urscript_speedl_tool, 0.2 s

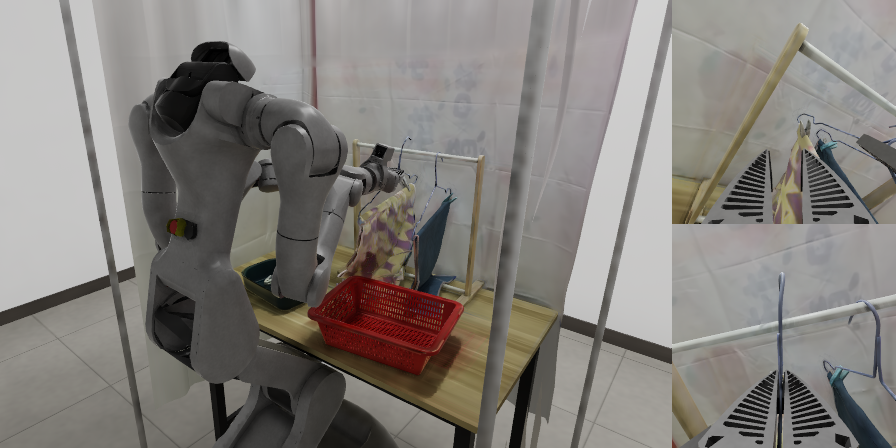R 197 351 1427, 50 13 86, 82 23 -52, 5. L 81 409 1484, 80 25 54, 58 -51 -63, 40. Camera 734, 0 34 94, 100 0 0

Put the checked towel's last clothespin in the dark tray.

speedl(in_tool([0.003, -0.006, -0.024, 0.04, -0.01, 0.20]), a=5) # right
rq_move(255) # right
speedl(in_tool([0.023, 0.055, 0.072, -0.02, 0.09, -0.11]), a=5) # left
rq_move(170) # left
